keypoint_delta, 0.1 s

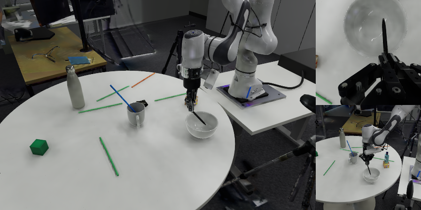R 153 623 863, 6 100 -5, -39 -3 -92, 9. Camera 772, 0 57 82, 100 0 0

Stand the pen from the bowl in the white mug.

R469452513467499513474500528
